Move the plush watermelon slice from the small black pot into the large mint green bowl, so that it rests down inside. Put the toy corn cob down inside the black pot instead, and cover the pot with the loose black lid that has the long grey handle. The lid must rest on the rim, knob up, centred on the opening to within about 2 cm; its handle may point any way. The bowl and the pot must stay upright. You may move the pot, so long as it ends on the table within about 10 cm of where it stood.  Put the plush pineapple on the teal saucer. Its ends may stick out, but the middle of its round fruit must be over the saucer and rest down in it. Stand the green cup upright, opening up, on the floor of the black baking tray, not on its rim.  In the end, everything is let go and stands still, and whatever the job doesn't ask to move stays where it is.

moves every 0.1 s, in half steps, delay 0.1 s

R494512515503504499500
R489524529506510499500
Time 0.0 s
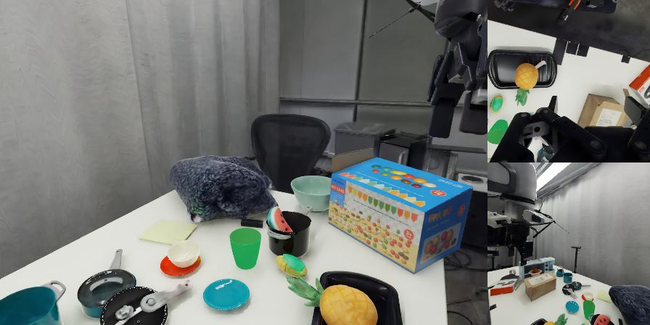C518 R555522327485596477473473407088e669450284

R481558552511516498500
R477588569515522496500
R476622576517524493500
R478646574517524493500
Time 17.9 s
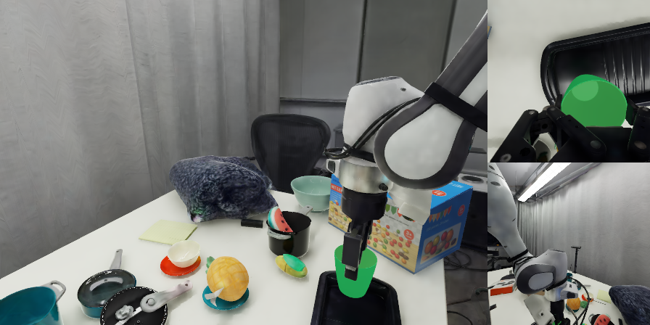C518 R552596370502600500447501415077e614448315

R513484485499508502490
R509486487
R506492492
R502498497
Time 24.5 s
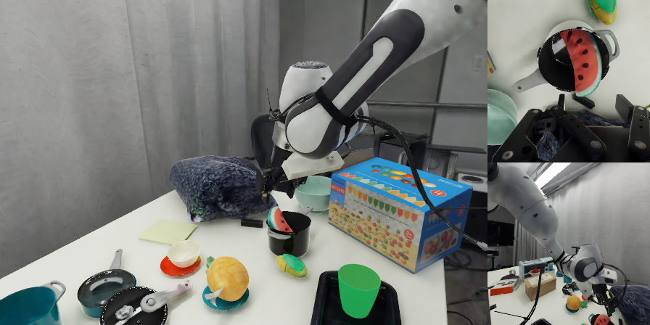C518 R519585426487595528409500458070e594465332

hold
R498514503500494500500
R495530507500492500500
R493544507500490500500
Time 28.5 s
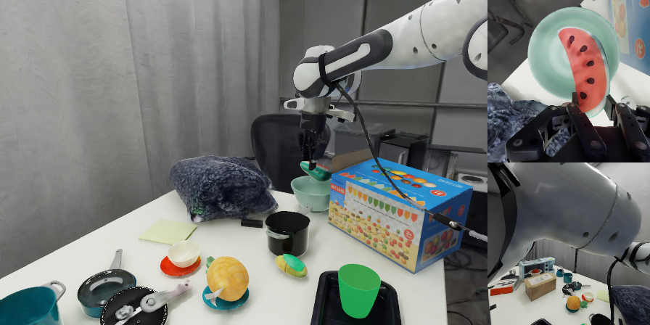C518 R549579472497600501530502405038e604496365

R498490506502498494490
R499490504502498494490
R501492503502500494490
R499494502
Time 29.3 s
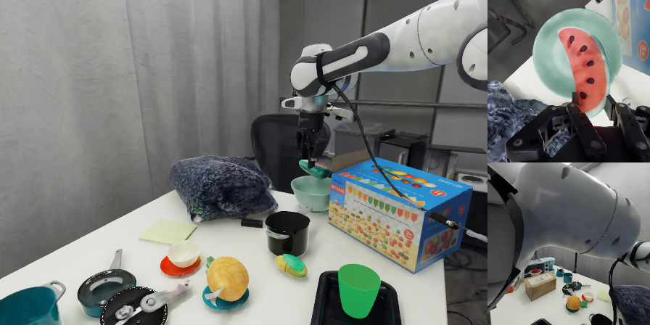C518 R549578473499600501532502405038e603499366

hold
hold
hold
hold
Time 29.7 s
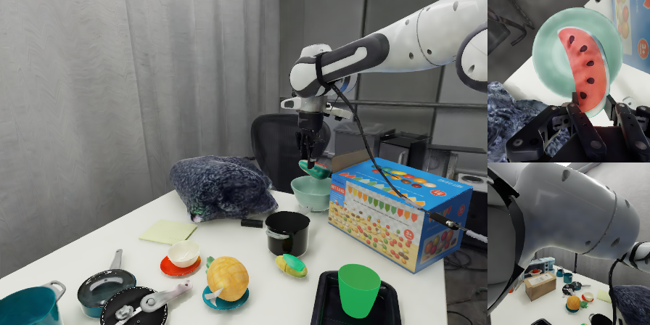C518 R548578473499600501531502405038e603500366

R499516504
R495534507
R495554507
R495566507
R494566508
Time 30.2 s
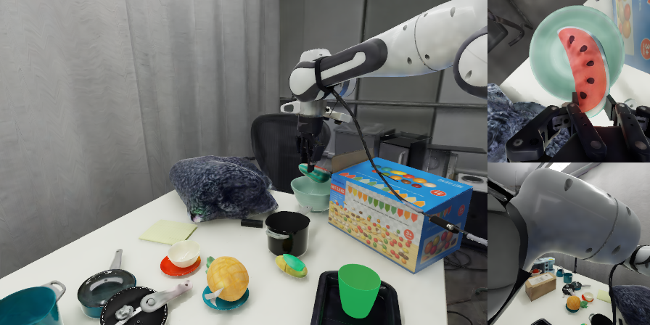C518 R548583472500600500531500405038e603502366

R495560511
R494550513
R495544514
R496538512
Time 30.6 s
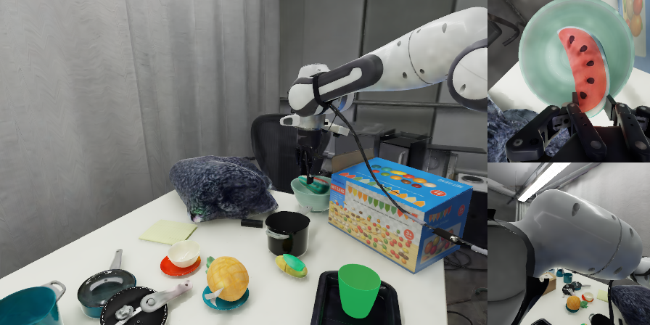C518 R548592472500600499531499405038e602506367

R496534512
R496524512
R496514512
R496504512506498499520
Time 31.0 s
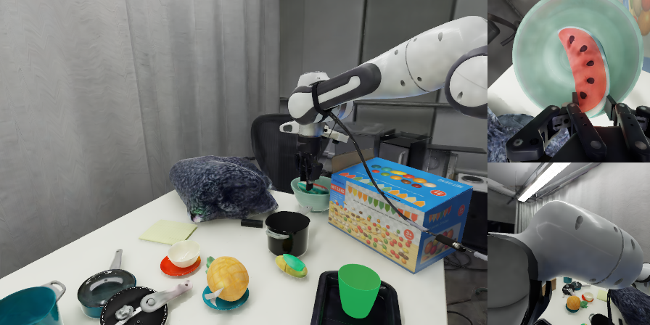C518 R548597472500600499531499405038e602509368

R496500512506498499520
R498500510504500501520
R499502509504500501513
R503484499
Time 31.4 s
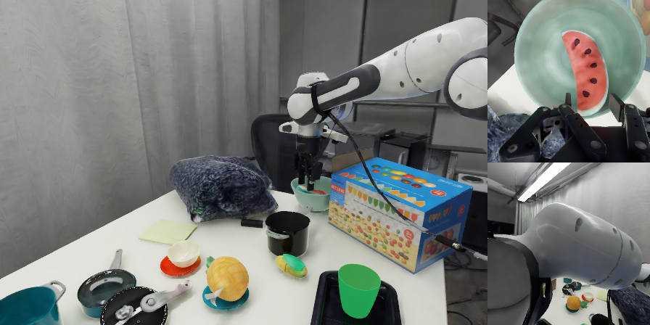C518 R548597473500600500531500405056e602509368

R507466490
R505450472501510503500
R505436455501520506500
R493424412500538510500
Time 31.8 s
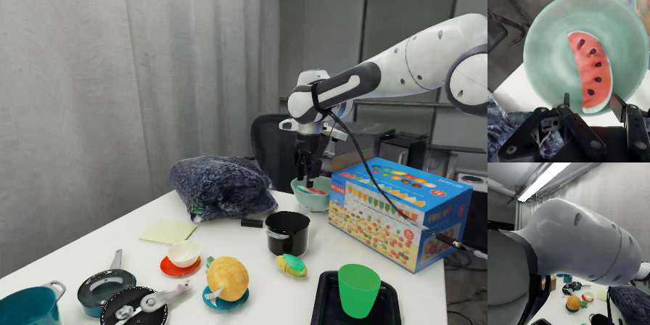C518 R547594475499600504529504404058e602505367

R486418373499552516500
R480424328496558517500
R483432296494558515500
R494456267492556512505
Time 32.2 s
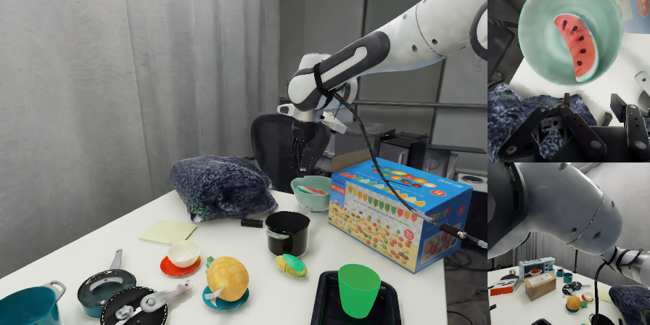C518 R538581467490599510505511401058e603487359

R505486248489554509505
R512518241489558512506
R513528249493564514500
R509538270497572518500
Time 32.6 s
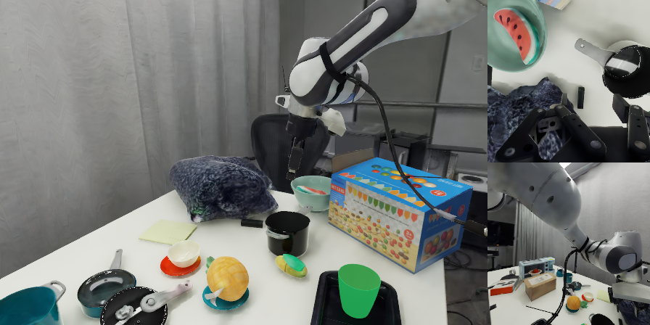C518 R531575444486598512480510402063e603468345

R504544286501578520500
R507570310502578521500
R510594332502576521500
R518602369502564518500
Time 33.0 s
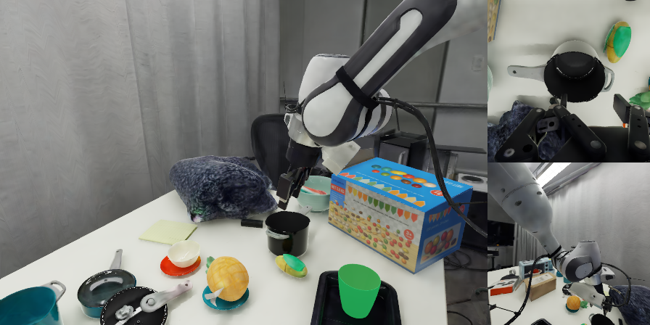C518 R525582416482596519444506417065e603459330

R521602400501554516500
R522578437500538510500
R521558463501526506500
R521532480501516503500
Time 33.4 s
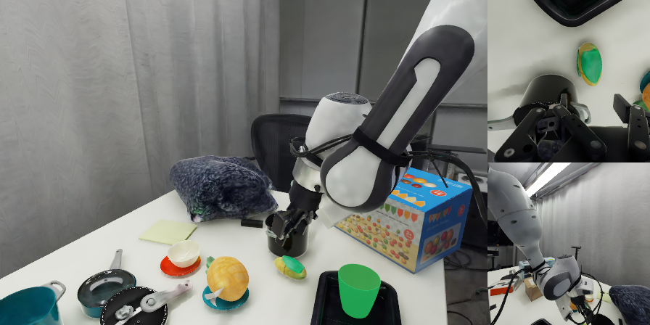C518 R524597400480594526422501437065e595460325

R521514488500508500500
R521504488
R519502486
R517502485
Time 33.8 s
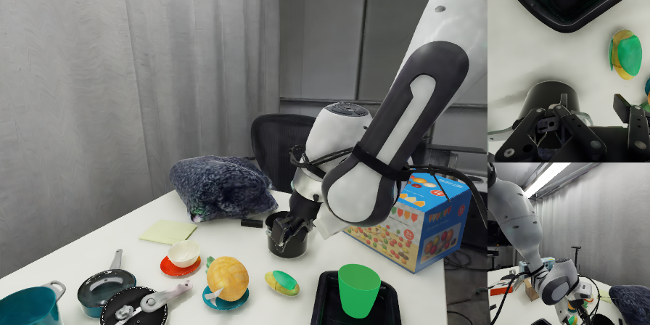C518 R524601399481594528419501442065e592462324

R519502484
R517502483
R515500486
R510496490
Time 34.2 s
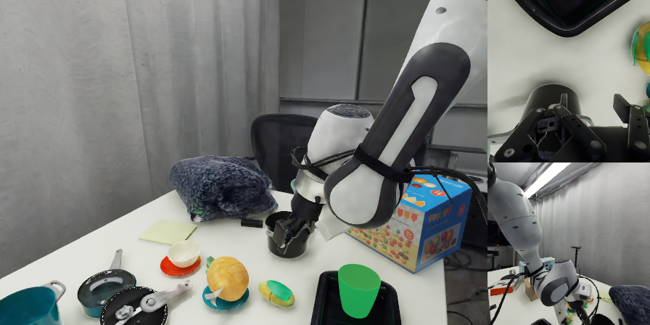C518 R525602398481594528418501442065e592462324

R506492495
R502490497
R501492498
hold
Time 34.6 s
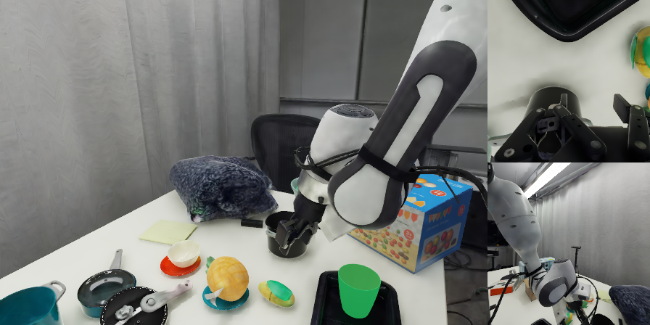C518 R526601397481594528418501442065e593462324

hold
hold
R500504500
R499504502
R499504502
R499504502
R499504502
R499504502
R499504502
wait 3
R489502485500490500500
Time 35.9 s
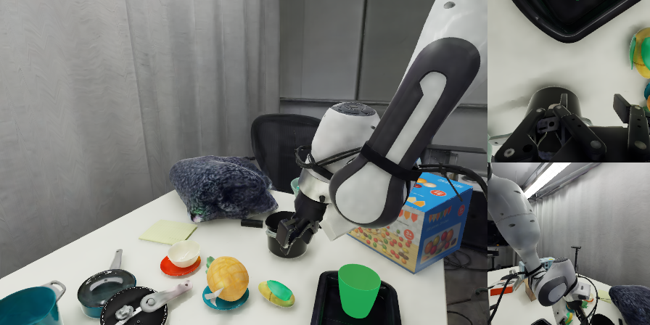C518 R526601397481594528418501442065e593461323

R478502468500480500500
R461502437499460502500
R449502411499446502500
R450508407501436503507
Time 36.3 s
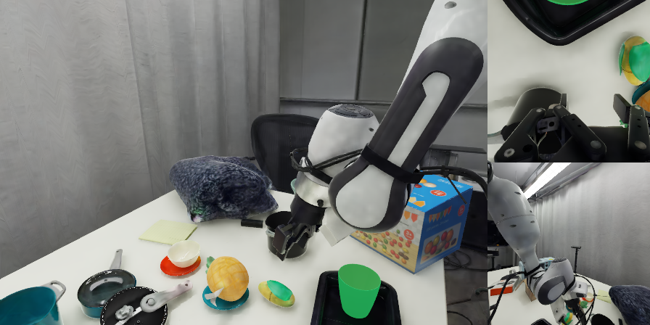C518 R522602391479595525425501434065e593461324

R455512410502432504507
R469522432502446504505
R479534454504462505500
R487544476504478505500
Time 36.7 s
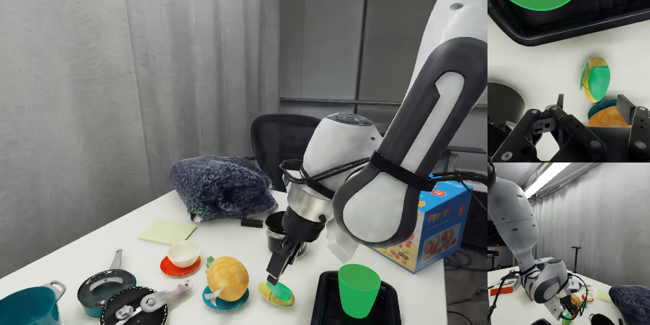C518 R516605378473595517447500415072e595462327

R492552487504488505500
R492552494502492504500
R491548499502494504500
R488540504504494505500
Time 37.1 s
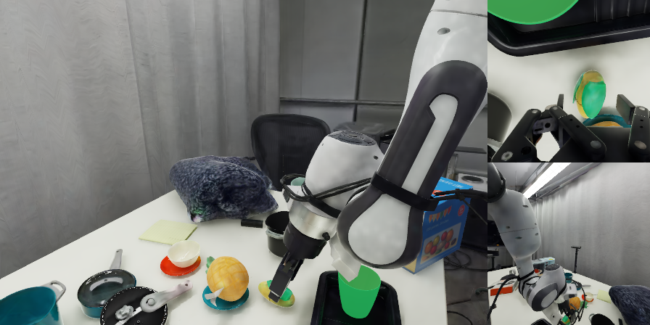C518 R516612375473595515451500413072e592465330

R485534507504494505500
R486522510504494505500
R486512510505496503500
R486502510505496503460
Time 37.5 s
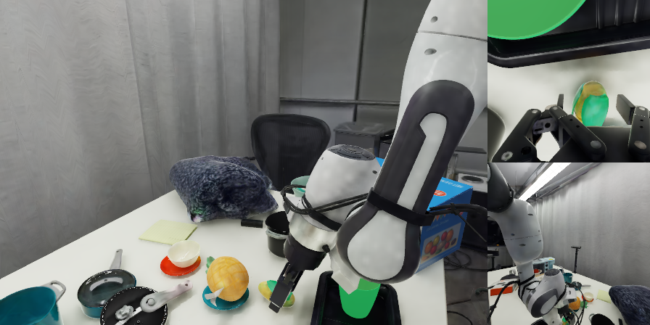C518 R516617375472595515451499413072e589469332

R489498509505496503460
R494494505505496503460
R501490503505496503460
R502492501503496502460
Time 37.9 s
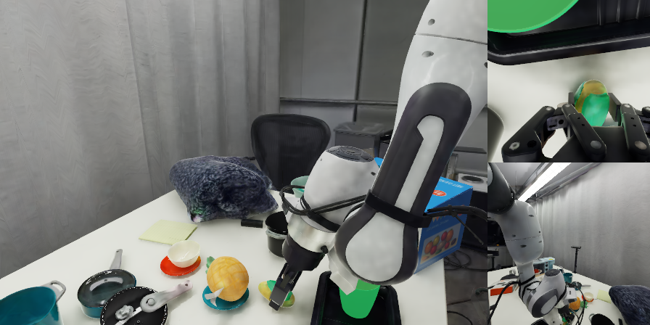C518 R515617375472595515452500412043e589469332

R503492499503496502461
R503494499503498502462
R503494499503498502462
R503494499
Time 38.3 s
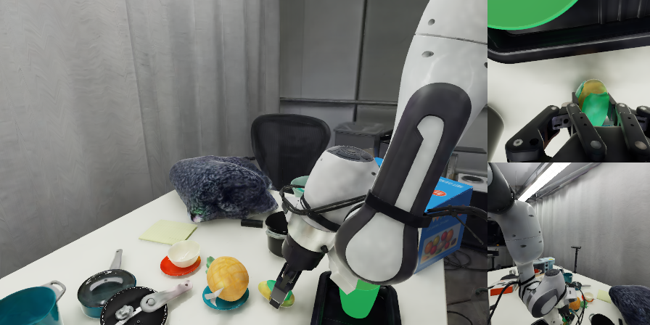C518 R515617375472595515452500412038e589469332

R503494499
R504494498
R504496498
R504496498
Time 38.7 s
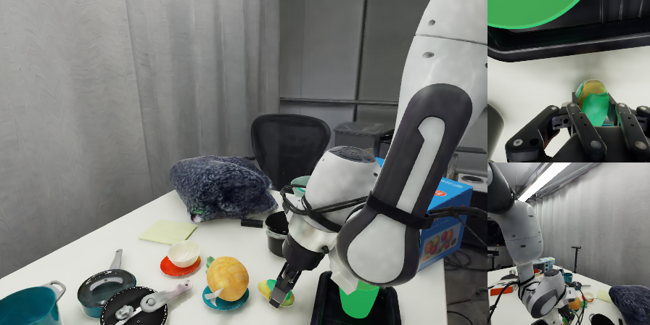C518 R515617375471594516453500412038e589469332

R503496499
R503494499
R502494501
R501494498
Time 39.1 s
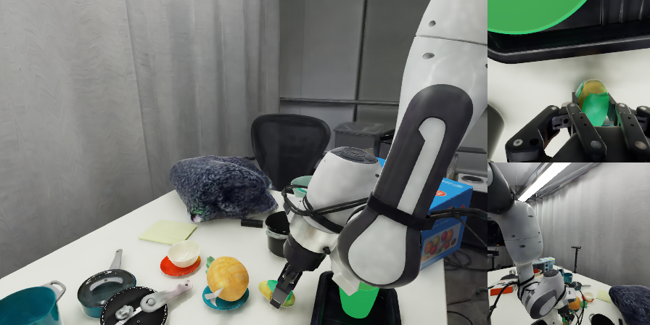C518 R515617375471594516453501412038e589469332

R501496498
hold
hold
hold
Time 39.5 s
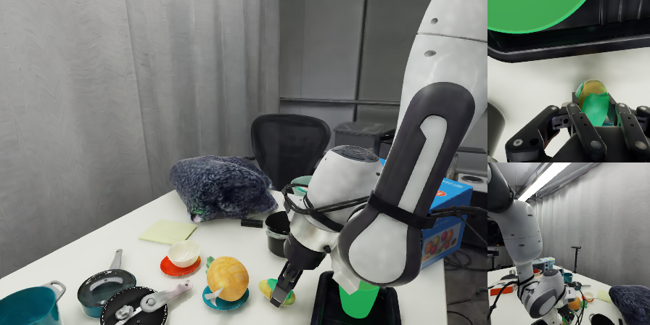C518 R515616375470594517453501412038e589469331

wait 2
R503484499
R504466498
R508448503495506497490
R510436507488514492490
R514416529481526485490
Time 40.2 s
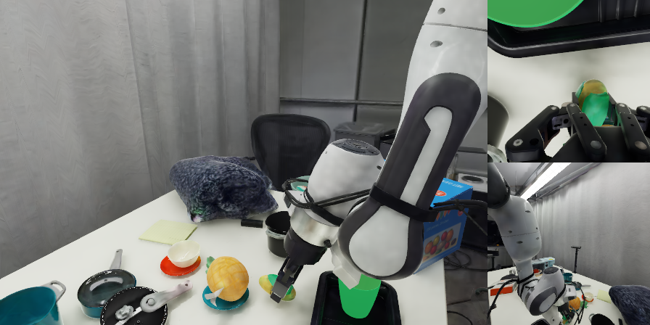C518 R515614375470594517453501412038e590467330

R516400547475538480490
R517394580470546477490
R519394606468552476490
R523412628469552474490
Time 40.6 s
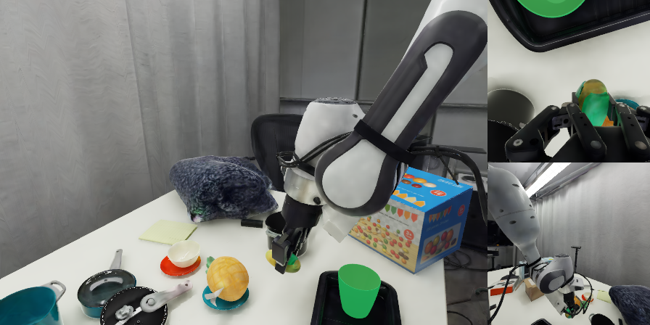C518 R519599382484598509438497422038e598459326

R525432644471550475490
R522458651471548475490
R517480655472550473490
R508510642472548473490
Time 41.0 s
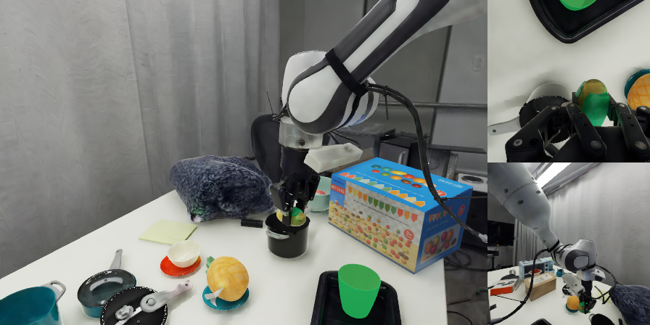C518 R526584401497600496421495439038e601459330

R500534626474546475490
R492548596480536479490
R488550574485528483490
R486542549491520489490
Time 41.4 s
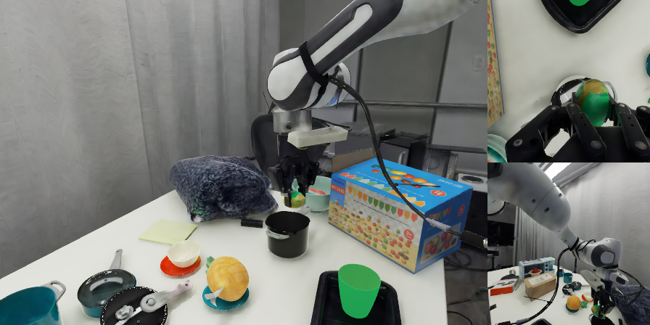C518 R529583415506599484410498456038e596469340

R486528534496514492490
R492518526498510496490
R497512522498508496490
R499512519498508496490
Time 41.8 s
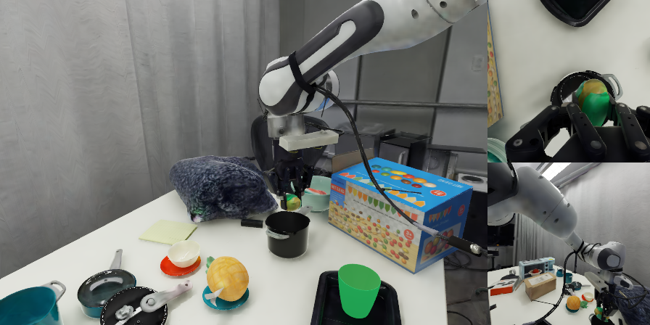C518 R527586418507598481409499459038e593475344

R501514520501508496490
R499516519499506497490
R500512514
R500506510
